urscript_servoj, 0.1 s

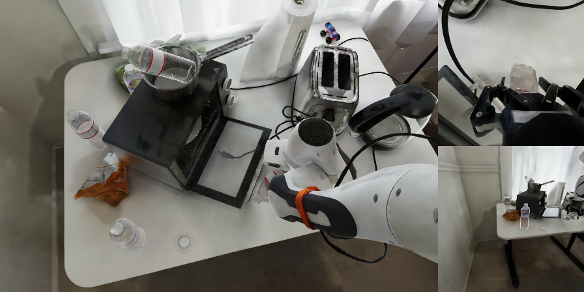R joints 7 21 -6 -133 -7 156 -101, 529 -4 20, 3 -6 -100, -95 -31 -1, 88. Camera 322 268 856, 40 -10 -91, -26 -97 0
servoj([0.1157, 0.3674, -0.1132, -2.3135, -0.1206, 2.7231, -1.7635])
rq_move(0)

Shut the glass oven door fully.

servoj([0.1133, 0.2967, -0.1095, -2.3294, -0.1137, 2.6665, -1.7721])
